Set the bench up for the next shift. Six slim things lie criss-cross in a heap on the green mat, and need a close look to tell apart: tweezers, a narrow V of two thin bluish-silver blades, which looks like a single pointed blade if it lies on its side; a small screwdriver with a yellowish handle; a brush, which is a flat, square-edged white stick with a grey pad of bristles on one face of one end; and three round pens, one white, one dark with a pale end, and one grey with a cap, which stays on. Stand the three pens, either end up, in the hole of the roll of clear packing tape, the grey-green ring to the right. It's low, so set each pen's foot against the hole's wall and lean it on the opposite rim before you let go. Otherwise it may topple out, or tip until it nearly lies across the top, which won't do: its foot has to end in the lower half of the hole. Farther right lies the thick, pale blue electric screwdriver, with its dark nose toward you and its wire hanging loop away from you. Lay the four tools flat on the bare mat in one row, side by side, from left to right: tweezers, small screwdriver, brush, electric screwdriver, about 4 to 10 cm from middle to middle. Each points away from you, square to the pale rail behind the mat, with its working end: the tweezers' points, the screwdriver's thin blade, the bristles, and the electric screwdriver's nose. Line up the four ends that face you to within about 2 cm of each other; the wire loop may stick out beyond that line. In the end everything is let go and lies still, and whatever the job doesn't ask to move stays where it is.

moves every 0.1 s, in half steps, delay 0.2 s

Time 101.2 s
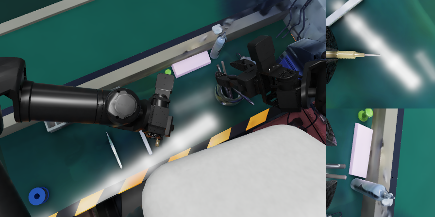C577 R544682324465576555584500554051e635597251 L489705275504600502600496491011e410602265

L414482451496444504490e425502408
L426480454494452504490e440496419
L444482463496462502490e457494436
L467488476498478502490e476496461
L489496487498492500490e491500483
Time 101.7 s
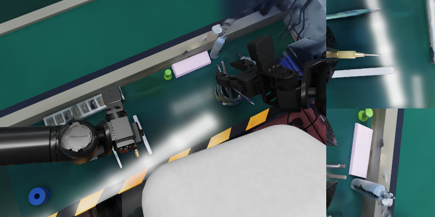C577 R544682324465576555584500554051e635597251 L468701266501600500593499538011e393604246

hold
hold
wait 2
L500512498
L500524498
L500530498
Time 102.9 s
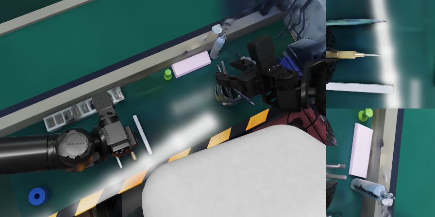C577 R544682324465576555584500554051e635597251 L467708264501600499591500541011e392606243

L500518498
L502512498
L502508500
L500506500500500502514
L500502500500500502512
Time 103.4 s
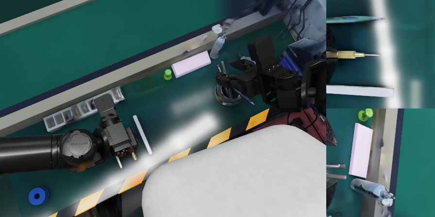C577 R544682324465576555584500554051e635597251 L467711264501600499591500541011e393607243

L500500498500500500510
hold
hold
hold
hold
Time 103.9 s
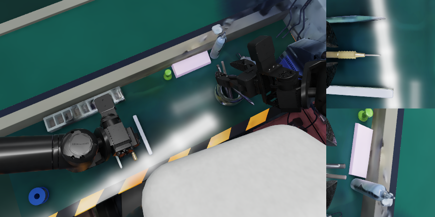C577 R544682324465576555584500554051e635597251 L467711264500600499591500541021e393607243

L502488500
L502476500
L500470502
L498468506512500505505
L498468506522500509505
L502472494520500509500
L505488486508500504500e507502510
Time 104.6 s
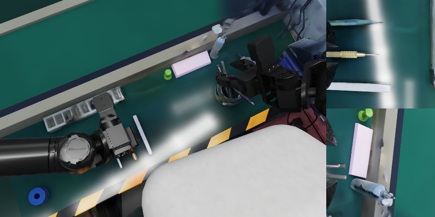C577 R544682324465576555584500554051e635597251 L466705266497600506591500541024e392606243

L507498490e505496510
hold
hold
hold
hold
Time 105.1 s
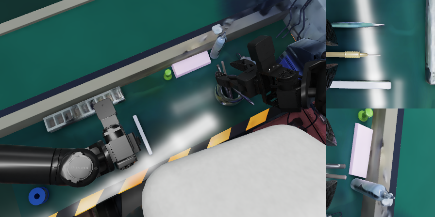C577 R544682324465576555584500554051e635597251 L467703264494599512591500541026e391605241

L488492501e491492487
L462476502e468472458
L434454501e450452423
L424440500e447442399
L434442497e459450400
L458458500e476468429
L482480501e490486467
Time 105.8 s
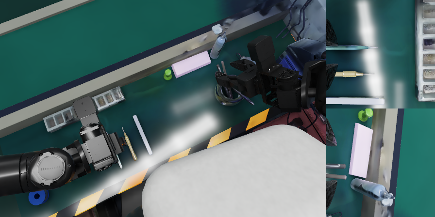C577 R544682324465576555584500554051e635597251 L455694263494599511591501541026e385598230

L494494502
hold
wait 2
R506508498496500496500e498498504
R520530493491496487500e491494518
R546554492481490473500e482486535
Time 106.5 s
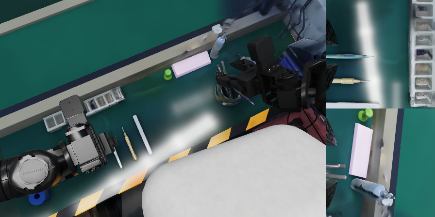C577 R544682323466577554584500554051e634596253 L451690263494599512591500541026e382595222

R577566490474488461500e473474551
R602552497472488454500e467460556
R628532499471488450500e465448556
R642502503473492448500e463440550
R638476507478498453500e466440540
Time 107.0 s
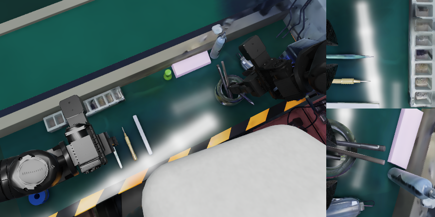C577 R565696318491595530575486565051e628590263 L451690263494599512591500541026e382595222

R614464508484500463500e474448529
R576470508489502477500e483464515
R532484506496502492500e494484506
R508496502
hold
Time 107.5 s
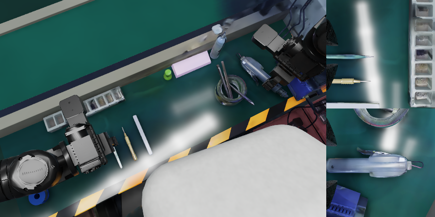C577 R588691319517597517569476569051e622580270 L451690263494599512591500541026e382595222

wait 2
R506530506
R509558513
R512568505
R512564503
R512564507
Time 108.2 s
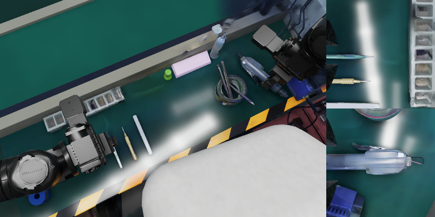C577 R590699322517597518569476568051e621582272 L451690263494599512591500541026e382595222

R512552503
R510538499
R506522500
R504514498
R502508498498500500460
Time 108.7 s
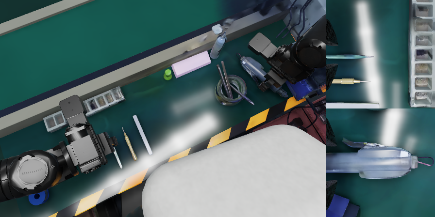C577 R592709323517597517569476568051e618587274 L451690263494599512591500541026e382595222

R500504498498500500460
R500504498500500500460
R502502498500500500469
R502502498500500500469
R502502498500500500469
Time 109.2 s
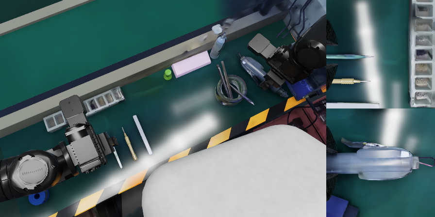C577 R591710323517597517569476568031e618587274 L451690263494599512591500541026e382595222

R502490498
R502478498
R505440488
R505408482
R505394480
R503394480
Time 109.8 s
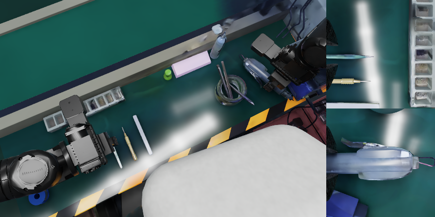C577 R594701318518597515569477569031e622584271 L451690263494599512591500541026e382595222

R500434492
R496474508
R496494506
R498494506
R498494506
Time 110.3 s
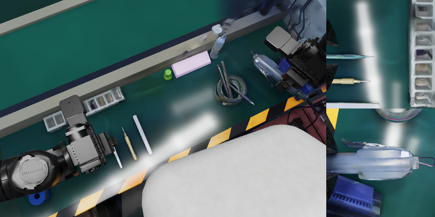C577 R594688315517597516569476569031e628578264 L451690263494599512591500541026e382595222

R496494506
R498496504
R498498502
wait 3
R482484497500484500490
R462470494500466500490
R446468491500458500490
R444474489500460500490
R445484485500460500490
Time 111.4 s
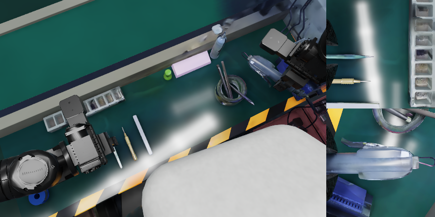C577 R588684315514597520555476580031e627576265 L451690263494599512591500541026e382595222

R445488487500458500490
R443492485500458498490
R443494483500460498490
R441500483498460500490
R443502483498460500490
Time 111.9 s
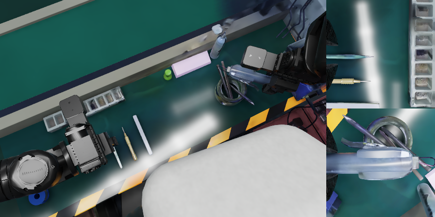C577 R573680312506597524522476594031e624572268 L451690263494599512591500541026e382595222

R445504483500458498490e475476519
R445506483500458498490e475474519
R449506483498460498490
R449508483498460500490
R447510483500460500490
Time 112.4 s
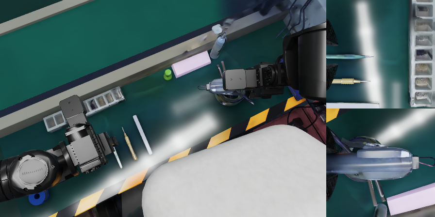C577 R560681309498597524490476596031e619568272 L451690263494599512591500541026e382595222

R451512481500460498490
R449512481498460498490
R451512483498460498490
R451514485500460498490
R453516487500462498490
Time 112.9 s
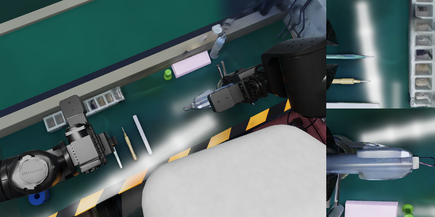C577 R545683306488597521456476586031e611564276 L451690263494599512591500541026e382595222

R451516487500462498490
R450516489500462498490
R453518487500460498490
R453520487500460498490
R453522485498462498490
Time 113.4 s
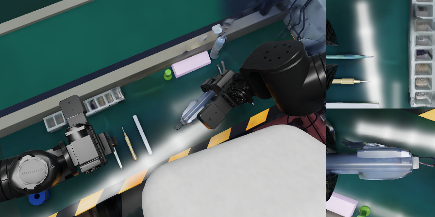C577 R528686302481597516425475562031e600562282 L451690263494599512591500541026e382595222

R453524487498462498490
R452524489500462498490
R452524489500462498490
R453526487500460498490
R452526489500460498490
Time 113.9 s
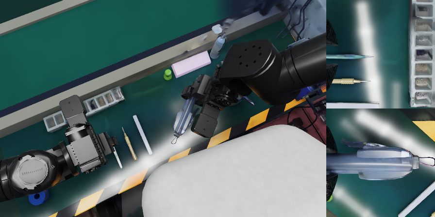C577 R515690299477597508408475531031e588563287 L451690263494599512591500541026e382595222

R452528489500462498490
R450528491500462500490
R450528489500462500490
R450530491500462500490e467552512
R450532489500462500490e471562513
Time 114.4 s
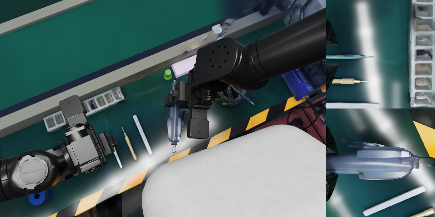C577 R502696295476597499403476496031e575568290 L451690263494599512591500541026e382595222

R448536489498464500490
R456542490498462500490
R462548494500462500490e456564502
R484544499500478498490e488566501
R490536495
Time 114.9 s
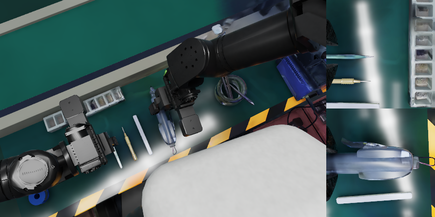C577 R491705293478597491411476461031e565579292 L451690263494599512591500541026e382595222

R496522496
R500516498e520536499
R500510498500502500514e522530499
R498506496498504502512
R496502494498500502511
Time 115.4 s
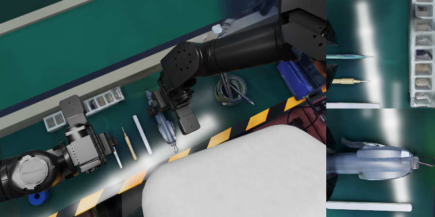C577 R490710293479597491412477459031e564588292 L451690263494599512591500541026e382595222

R502504496
R504504498
R504504498
R502504498
R502486498
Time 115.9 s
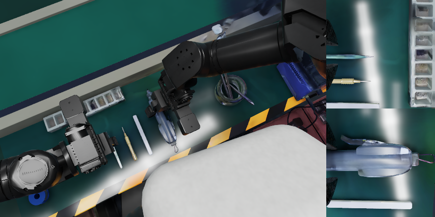C577 R490710293478597490412475459042e567588292 L451690263494599512591500541026e382595222

R502466500
R498420504502500500533
R496388504502500500533e544450500
R494422504502500502525e534472500
R492470502500500504510
R498498496
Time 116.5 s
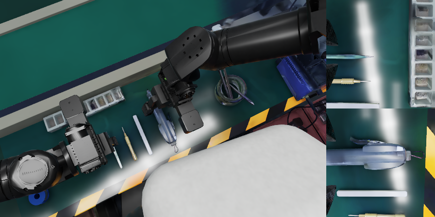C577 R490694293478597491411476460072e571582292 L451690263494599512591500541026e382595222

hold
hold
hold
hold
hold
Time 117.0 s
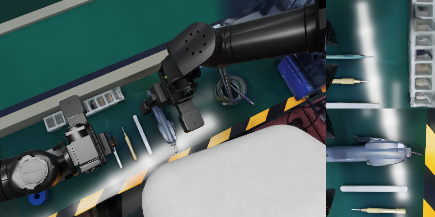C577 R490694293478597490412476460074e572581292 L451690263494599512591500541026e382595222

hold
hold
hold
hold
hold
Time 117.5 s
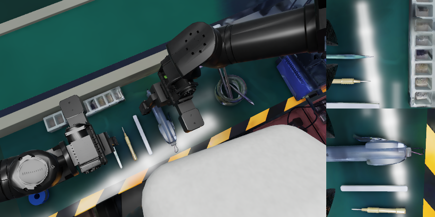C577 R490693293478597490412476460074e572581292 L451690263494599512591500541026e382595222

hold
hold
hold
hold
hold
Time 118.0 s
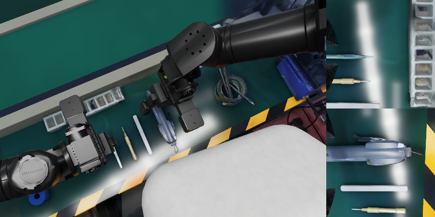C577 R490693293478597490412476460074e572581292 L451690263494599512591500541026e382595222

done
